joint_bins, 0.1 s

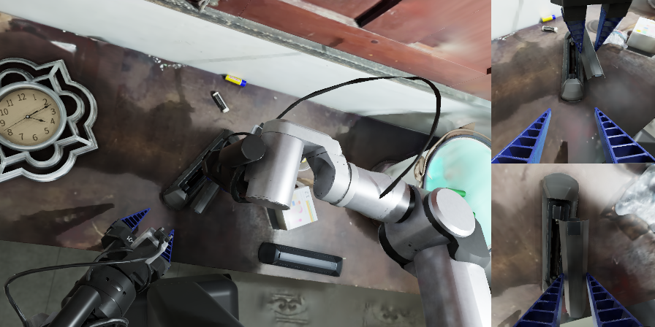R joints -68 -29 65 -90 -65 86 18, 329 -21 63, 1 1 -100, -58 -81 -2, 32. L joints 28 36 -19 -134 40 34 118, 251 101 78, 59 -58 -57, -70 -72 1, 62. Camera 297 200 866, 8 -34 -94, -3 -94 33

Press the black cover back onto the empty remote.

125 132 126 138 127 128 127 0 128 128 128 128 128 128 128 153
